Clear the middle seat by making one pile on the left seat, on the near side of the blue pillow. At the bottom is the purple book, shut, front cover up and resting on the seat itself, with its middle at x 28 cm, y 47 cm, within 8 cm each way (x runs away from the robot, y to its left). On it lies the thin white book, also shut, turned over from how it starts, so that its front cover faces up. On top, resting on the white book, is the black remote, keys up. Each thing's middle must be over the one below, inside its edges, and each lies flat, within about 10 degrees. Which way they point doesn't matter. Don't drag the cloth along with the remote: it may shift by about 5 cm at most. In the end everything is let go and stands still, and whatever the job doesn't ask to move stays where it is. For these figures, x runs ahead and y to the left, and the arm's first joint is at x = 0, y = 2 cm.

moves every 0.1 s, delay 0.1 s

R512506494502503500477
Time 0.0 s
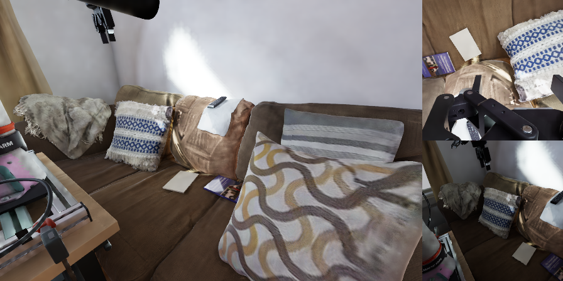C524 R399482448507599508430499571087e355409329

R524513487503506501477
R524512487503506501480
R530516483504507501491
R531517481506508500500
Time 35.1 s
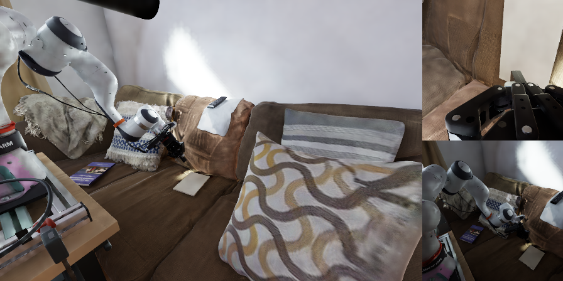C524 R463616447558576472426564522000e364480422

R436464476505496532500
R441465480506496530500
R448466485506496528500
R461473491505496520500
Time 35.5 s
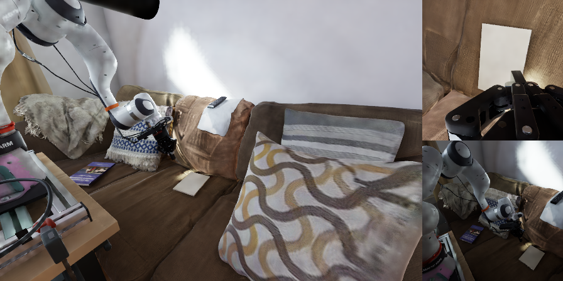C524 R450609441538589474413544523000e372460418

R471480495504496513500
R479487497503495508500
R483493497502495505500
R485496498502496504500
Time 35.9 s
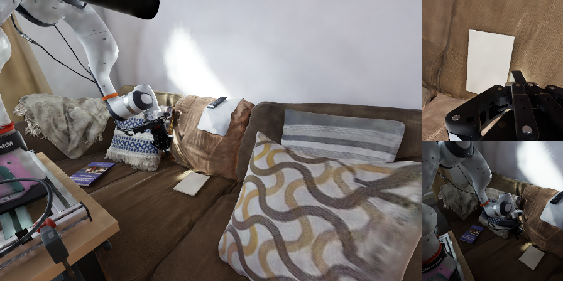C524 R446605440531592476410536524000e378451413

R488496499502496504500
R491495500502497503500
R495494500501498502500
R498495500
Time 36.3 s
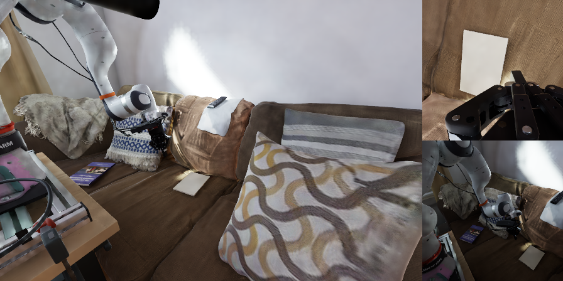C524 R443605440529593478408534522000e378449412

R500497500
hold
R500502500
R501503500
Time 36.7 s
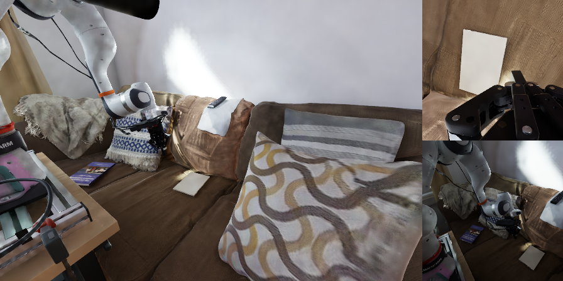C524 R442603440528594479408533521000e379448411

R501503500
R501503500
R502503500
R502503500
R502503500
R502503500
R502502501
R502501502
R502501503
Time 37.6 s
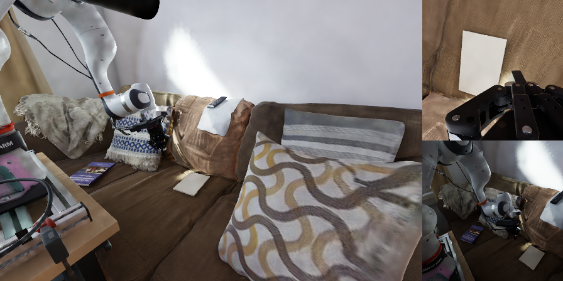C524 R442604439528593478408533521000e379448411

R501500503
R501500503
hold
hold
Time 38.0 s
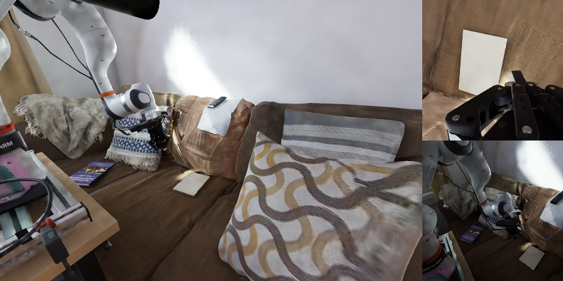C524 R443604440528593479408533521000e379448412

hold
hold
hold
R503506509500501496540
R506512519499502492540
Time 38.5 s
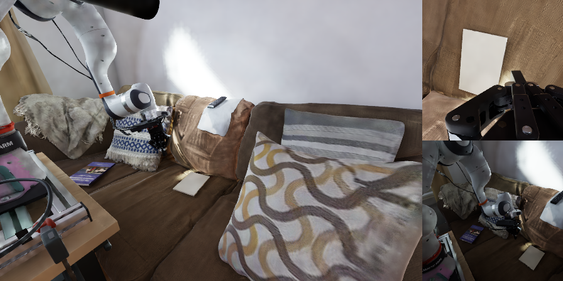C524 R443604441529593479408533522002e378450413

R509521529498503487540
R511528534496504484540
R512530533496503484534
R515532531496503484525
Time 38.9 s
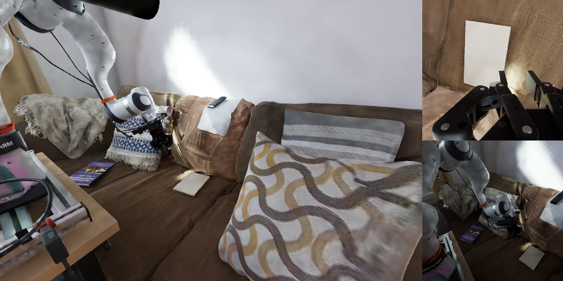C524 R444609449539589476414544524041e372459417

R517531526497503486515
R517528522497504487506
R516524519498504489500
R513517514499503492500
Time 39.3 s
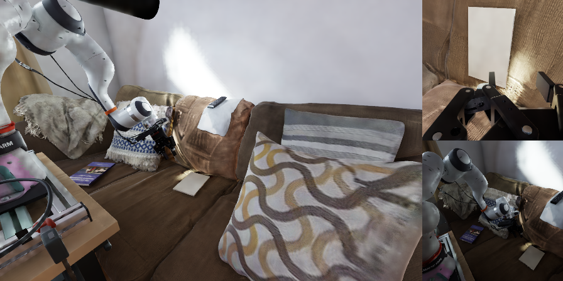C524 R447618455549583473421556525056e365473421

R511514511499502493500
R509511508499502494500
R508509506498502495500
R507508505498502495500
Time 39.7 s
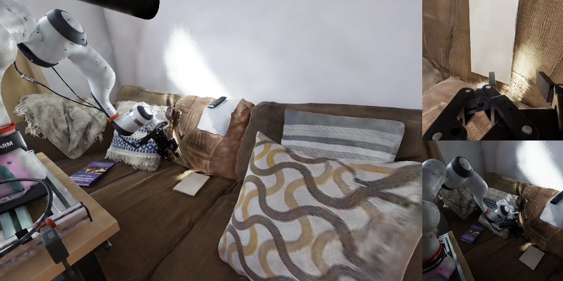C524 R450621458554579472424560525056e363481422

R506508504499502496500
R506508504499503496500
R506508503499503496500
R505506502499502497500
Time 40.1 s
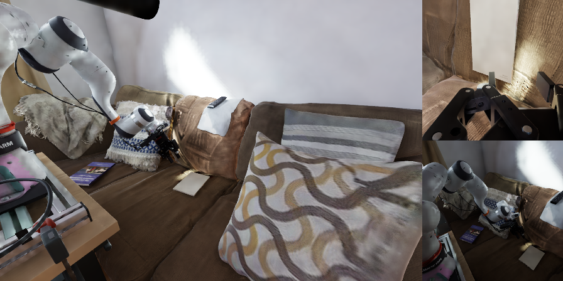C524 R451624459556577470427563526056e363485423

R503504501
R502501500
hold
hold
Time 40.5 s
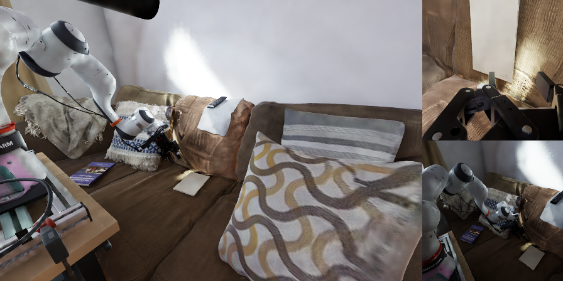C524 R452625460557576470428564526056e363488423

hold
hold
hold
hold
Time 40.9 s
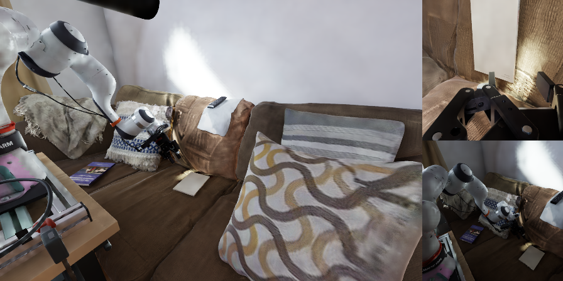C524 R452625460557576469429565527056e362488423

hold
hold
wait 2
R508510494
R516521488
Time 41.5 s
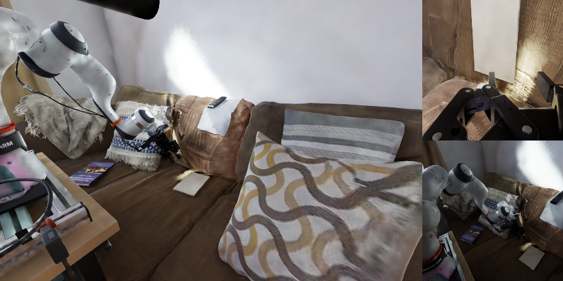C524 R452625459557576469429565526056e363489423

R524531482
R530538481
R529537485
R526537489
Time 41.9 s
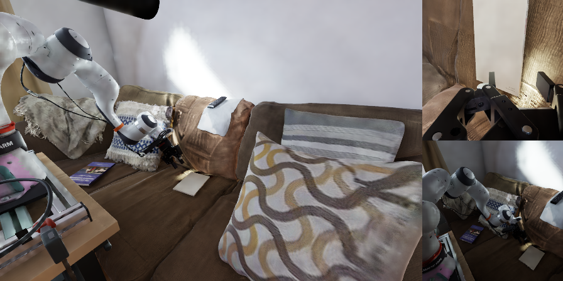C524 R459632452558574467430566525056e366495423

R521537493502499502500
R514537494502499502500
R509537494503499502500
R504538492503499502500e523522495
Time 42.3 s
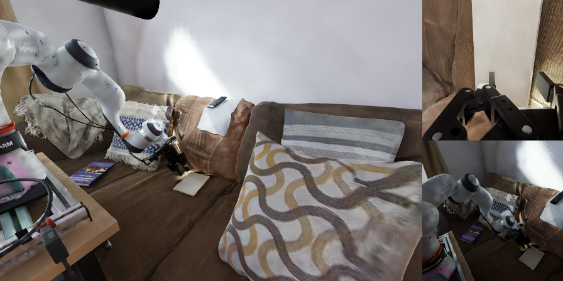C524 R465641448559574467430567524056e371503422

R502539490503500502500e523521495
R501529495504501502500
R500529494504501502495
R497534490504501503495
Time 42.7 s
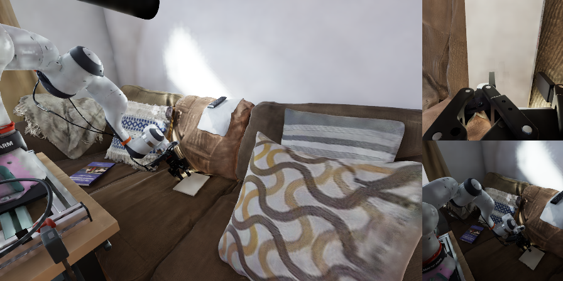C524 R466645447559574467430567524055e373507421

R496536488504501503500
R499536485503501502500
R501536483503501503500
R504535482503501503491e527515493
